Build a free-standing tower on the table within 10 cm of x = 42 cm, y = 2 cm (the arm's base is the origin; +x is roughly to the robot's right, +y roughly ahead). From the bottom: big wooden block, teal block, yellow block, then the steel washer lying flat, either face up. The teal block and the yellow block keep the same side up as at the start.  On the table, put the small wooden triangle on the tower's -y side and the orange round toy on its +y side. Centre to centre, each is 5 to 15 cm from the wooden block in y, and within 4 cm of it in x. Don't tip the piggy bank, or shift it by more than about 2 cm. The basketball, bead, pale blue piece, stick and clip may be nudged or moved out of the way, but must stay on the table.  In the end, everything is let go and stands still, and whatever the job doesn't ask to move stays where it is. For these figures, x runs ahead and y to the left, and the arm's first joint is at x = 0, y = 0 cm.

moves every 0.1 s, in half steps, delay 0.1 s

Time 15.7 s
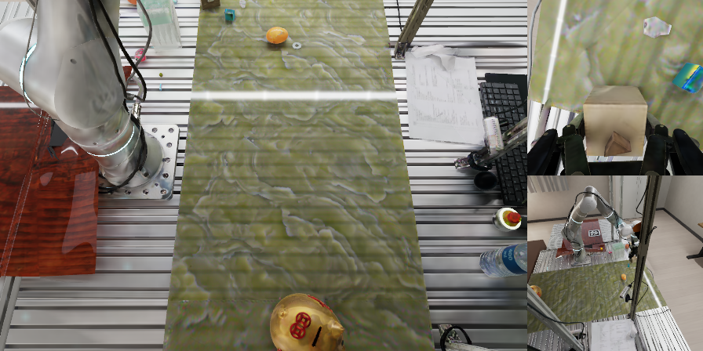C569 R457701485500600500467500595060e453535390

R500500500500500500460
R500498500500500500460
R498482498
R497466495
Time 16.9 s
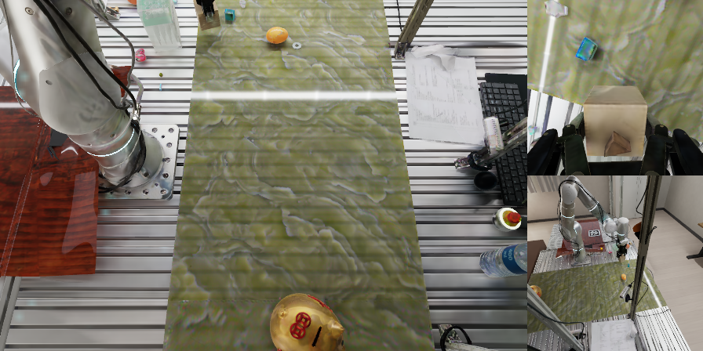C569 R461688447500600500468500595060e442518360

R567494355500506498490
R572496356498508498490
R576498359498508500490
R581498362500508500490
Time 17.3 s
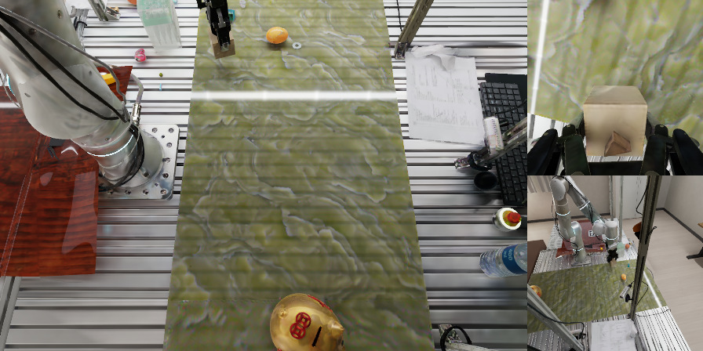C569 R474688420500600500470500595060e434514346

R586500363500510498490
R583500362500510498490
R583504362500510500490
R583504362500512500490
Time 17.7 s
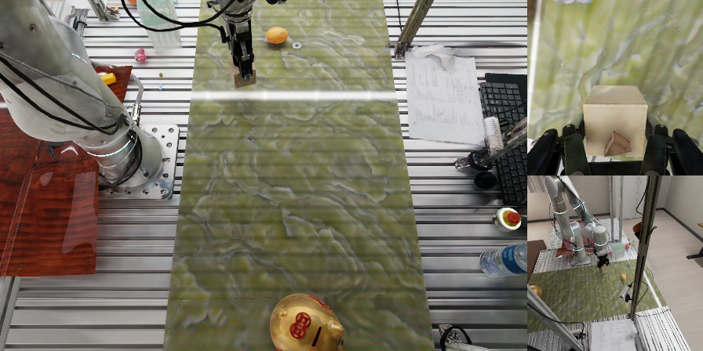C569 R489688395500600500471500596060e428513339

R583506362500512500490
R583508362500512498490
R583516362500510500490
R581522362500508500490
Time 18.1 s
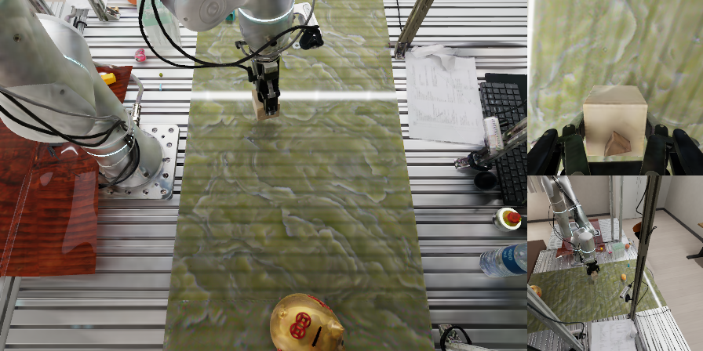C569 R505689370500600500474500596060e430513337

R575534374500510500490
R566544386500508500490
R538548427498506502490
R516548462498506502490
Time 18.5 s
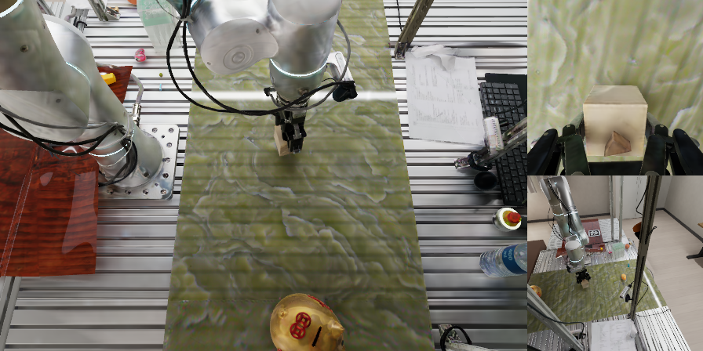C569 R519695348501600500476500597060e442516336

R504534489e541514491
R497522495e525510491
R496510501
R497504505
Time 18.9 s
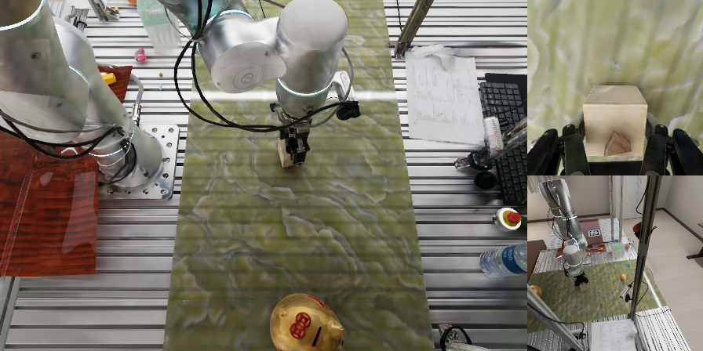C569 R520701344500600500478500597060e449518335

hold
hold
hold
R500500502500500500518
R500500502500500500518
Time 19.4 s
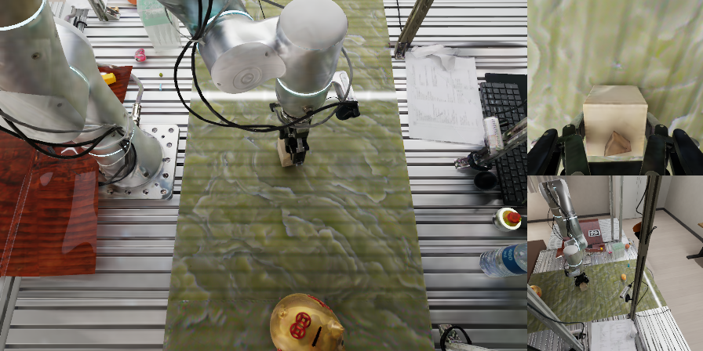C569 R520701345500600500478500597060e450518335

R500500502500500500518
R500500500500500500515
hold
hold
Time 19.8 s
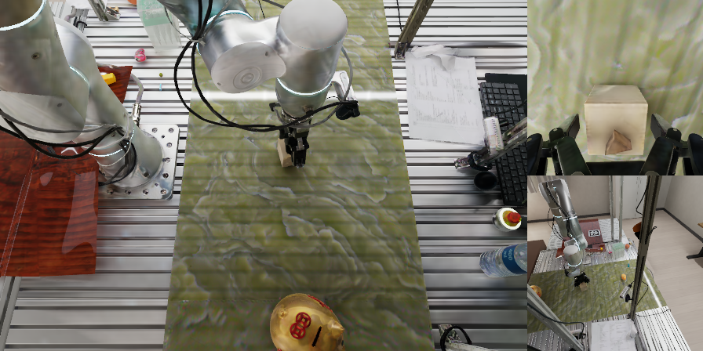C569 R520701345500600500478500597078e449518335

hold
R500482500
R500464500
R507448503
R513444503
R507464503502516498500
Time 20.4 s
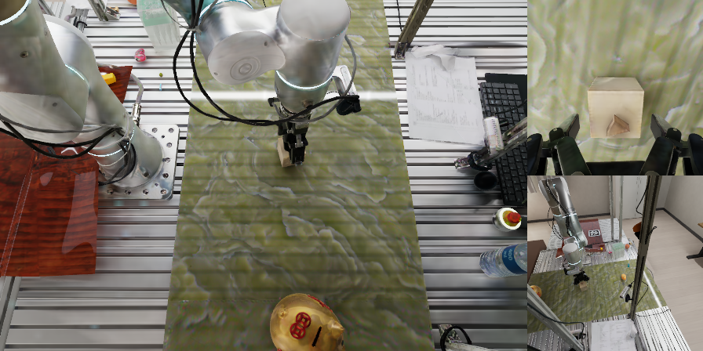C569 R518695345499600499478500598078e443516334

R500484500502534498500
R489498496500540498468
R485502495500538500468
R489500494500520500460
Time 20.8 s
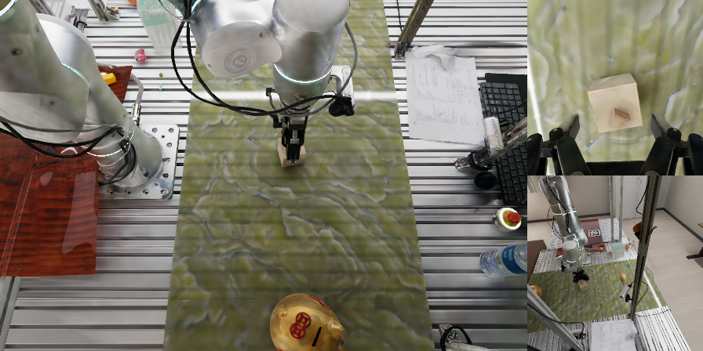C569 R518692345500600500501500600070e439515334

R497498495500506500460
R500496498500502500460
R500498498500502500462
R502498498500500500477
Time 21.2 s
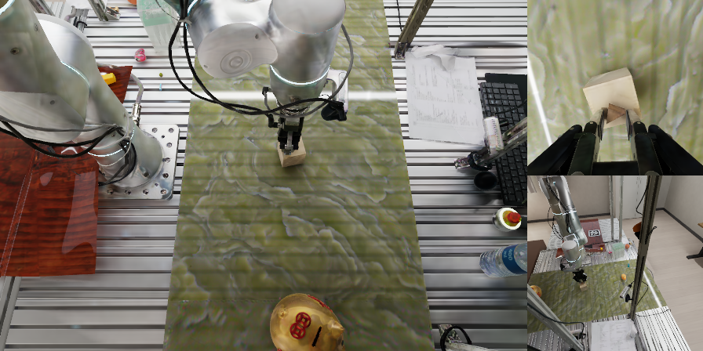C569 R517693345500600500507500600022e438515335

R502498498500500500480
R502498498500500500481
R502498500500500500481
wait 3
R500486498
R500472498
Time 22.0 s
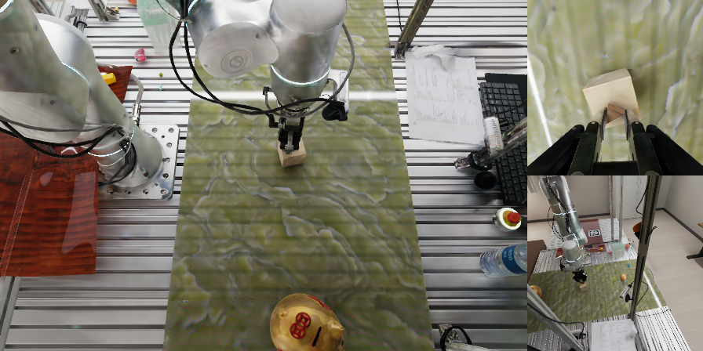C569 R517692344499600500507500600020e437515334

R512460469500496498490
R520458441499492496490
R525476407500484498490
R527494386500476498490
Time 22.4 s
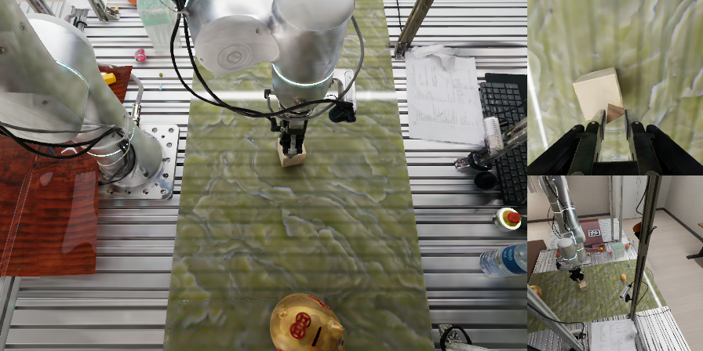C569 R518686337500600500499500600020e432514333

R521536397500478500490
R513568416500478500490
R495596448501484504490
R487606468501494506490
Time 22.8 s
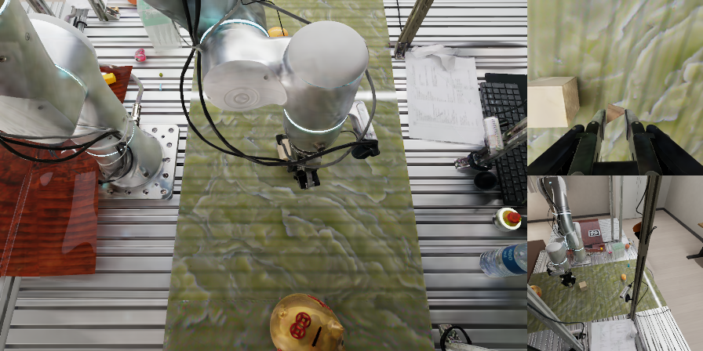C569 R524692320503600500480501598019e441516330

R481584488499498506483
R480558494499500504490
R489532498
R500500500
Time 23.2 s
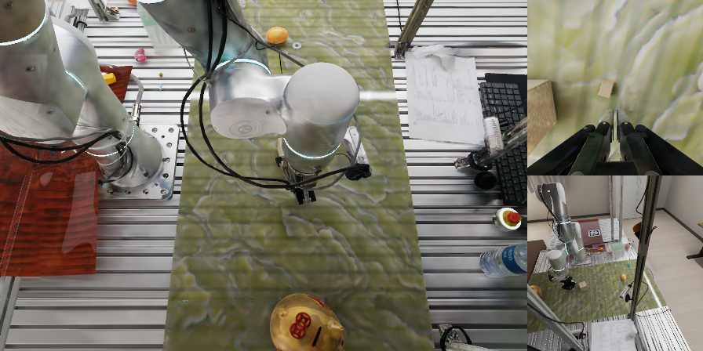C569 R523705317501600500477500597001e455521329

R500500500
R509498502
R500504502
R496504501
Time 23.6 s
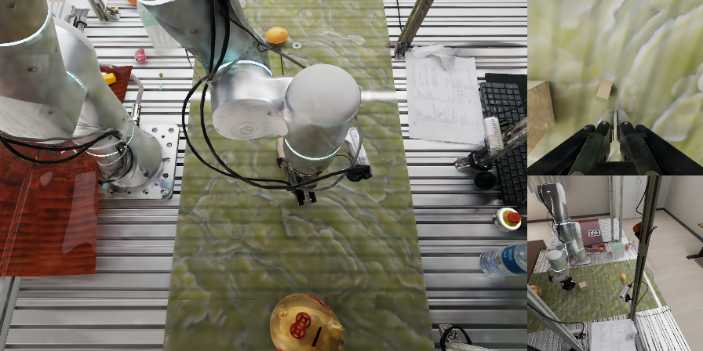C569 R523705317501600500478501597001e456521329

R498504500
R498504502
R498502500
hold
hold
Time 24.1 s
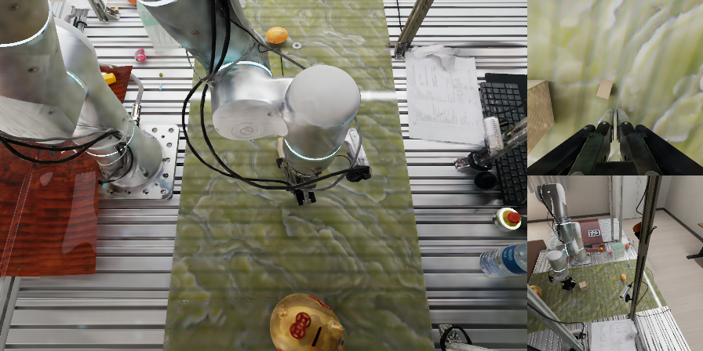C569 R523706317500600500478500597001e456521329

R503488503500500498540
R505474505500500498540
R525478519500522500540
R544490534502544500533
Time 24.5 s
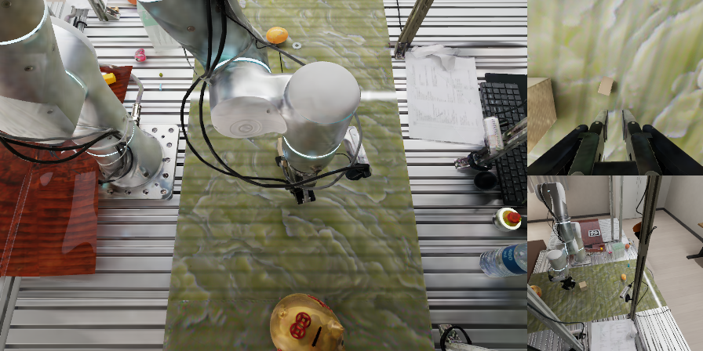C569 R523704318500600499482501598020e455521329

R542512526502524500520
R522532510500504500507
R503532497
R495524497
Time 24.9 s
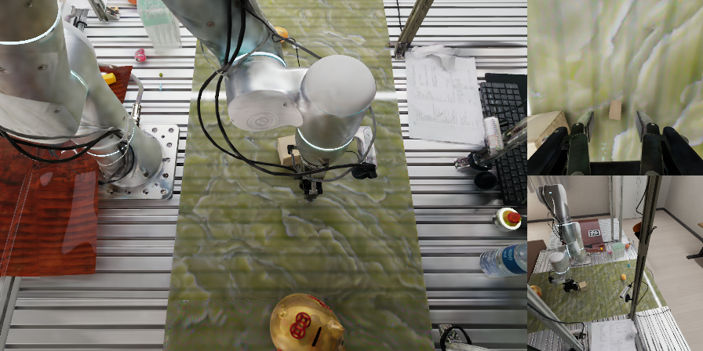C569 R529706322501600500496500600047e459523331

R498508498500500500460
R498500498500500500460
R500498498500500500460
R500498500500500500470
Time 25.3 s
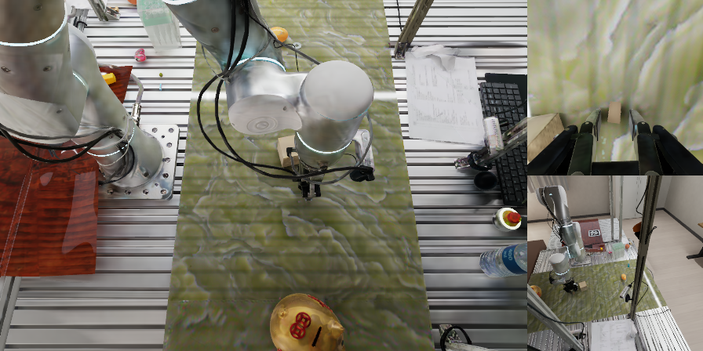C569 R529708322500600500496500600023e461524331

R502496500500500500486
R500496500500500500487
R500498500500500500487
R502498500500500500487
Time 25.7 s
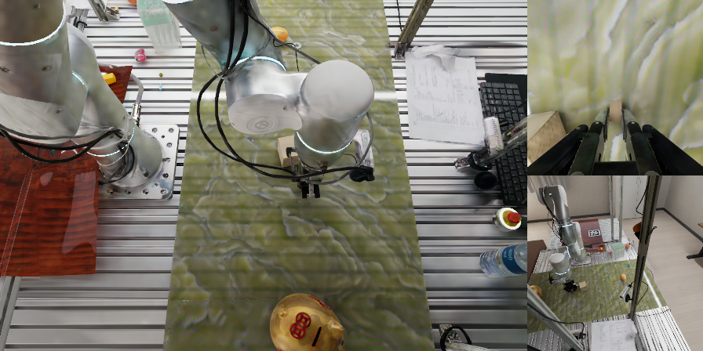C569 R528707321500600500497500600013e460523331

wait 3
R498484500
R496468499
R472470494500478498490
R447482489500456498490
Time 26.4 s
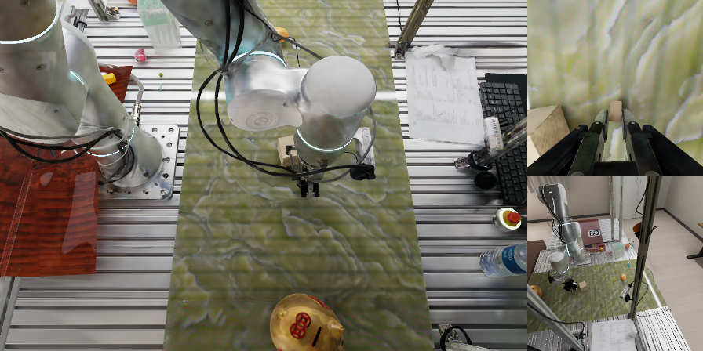C569 R527704321500600500493500600013e457522331

R441510490500474500490
R458526495
R477526499
R485520497
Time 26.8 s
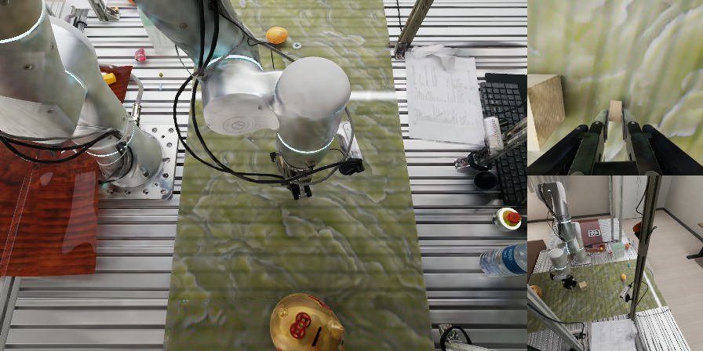C569 R520705320501600500478500597013e453520329

R493512497
R498506498
R498502498
hold
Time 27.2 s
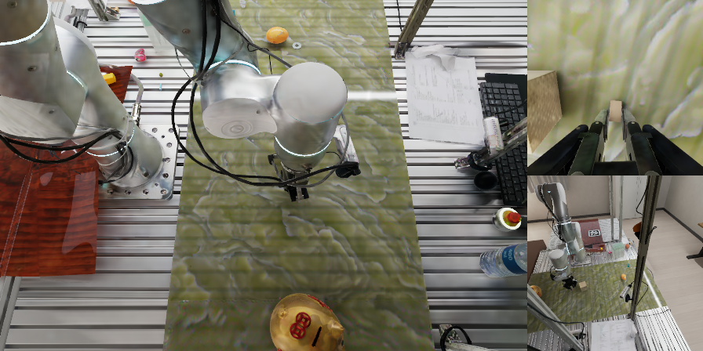C569 R519707320501600500478500598013e455521329

hold
R498502498500500500520
R498500498500500500520
R498500500500500502520
R500500500500500500511
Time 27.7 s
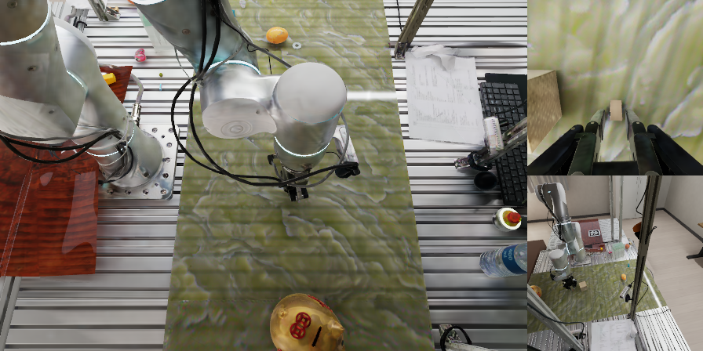C569 R519707320500600500478500598028e455521329

R504498501
R500500500
hold
hold
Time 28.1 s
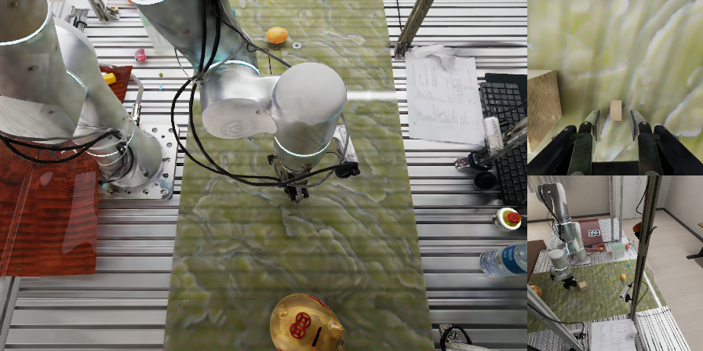C569 R519707320501600500478500597033e455521329

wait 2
R500484500
R500468500
R510428510
R515398521
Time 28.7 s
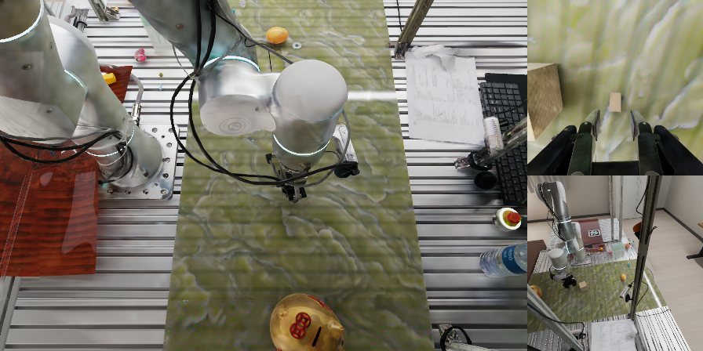C569 R517703319499600500479500598033e450519330

R534392562
R545404597501500494500
R540438633499498496540
R538464649499500496540
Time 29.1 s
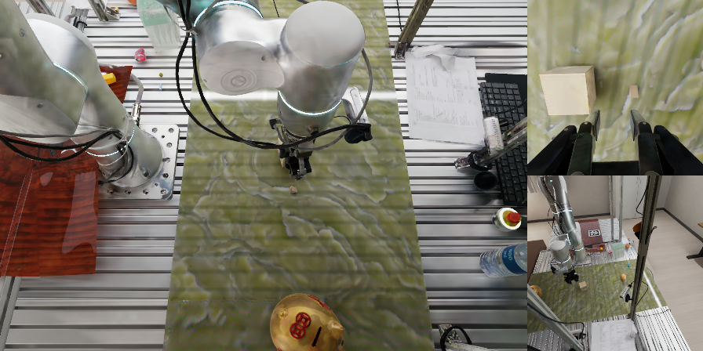C569 R520687331499600500482500598033e435514332

R525486658502498498539
R515496656502498500527
R506500654500500500514
R504500656500500500500
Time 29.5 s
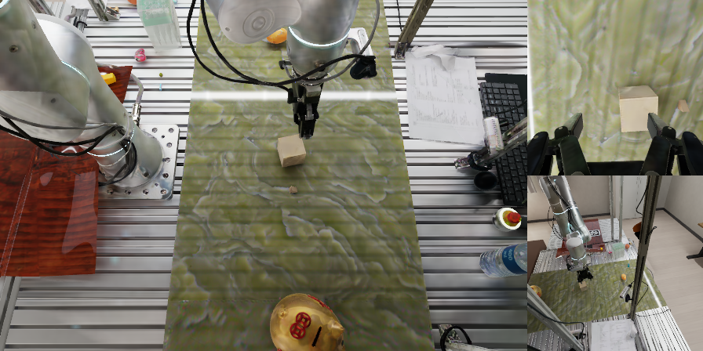C569 R525684359500600500486500599072e436514336

R497500658500498500500
R494500657502500500500
R488502658502500500500
R484502655500500502500
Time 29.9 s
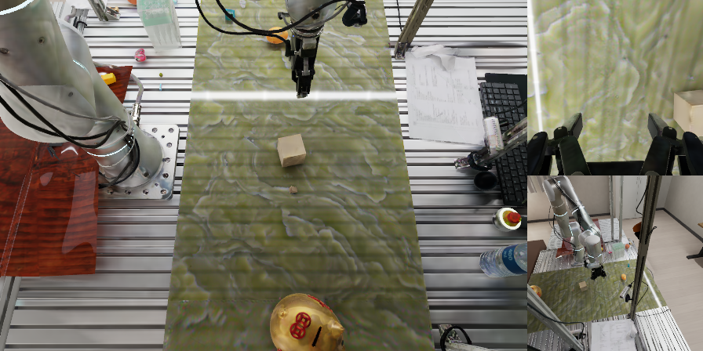C569 R524684387500600500491501600072e443516342

R478504656500500502500
R478504658502502500500
R470510656
R463514653500498500500
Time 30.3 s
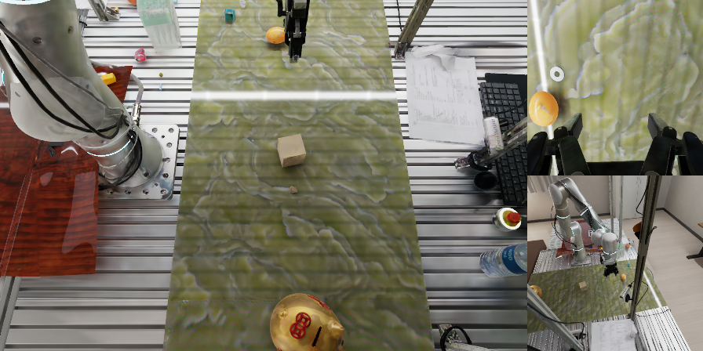C569 R521685415500600499495501600072e450519350

R460522639
R462528631502498500500
R474532587
R484534548
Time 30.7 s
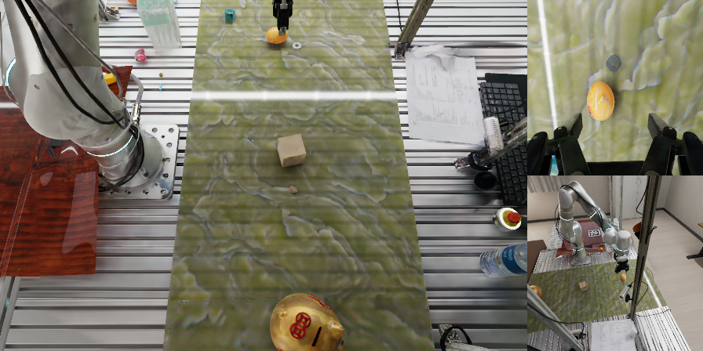C569 R513688440500600500495500600072e456524361

R497522515
R500510502
hold
hold
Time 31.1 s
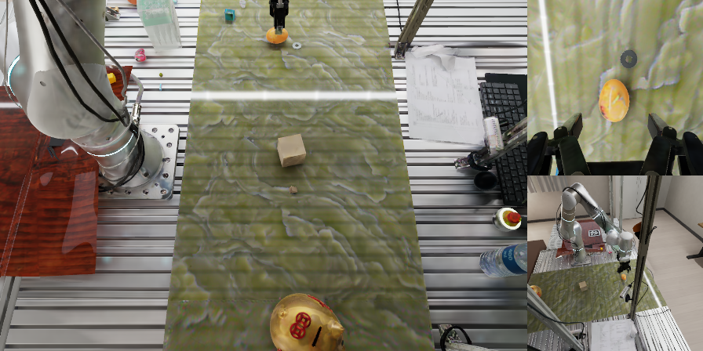C569 R512692444500600500495500600072e459526366

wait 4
R500512500
R500524500
R497552497
R494572493498502502500
R491566488
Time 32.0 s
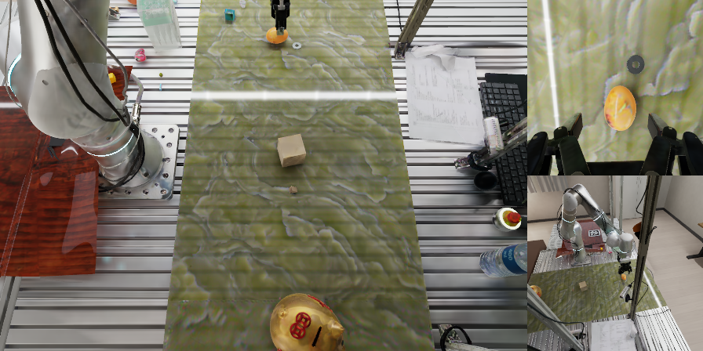C569 R513697446501600501495499600072e461528368

R493550485
R496528493
R497516497
R497506497498500500460
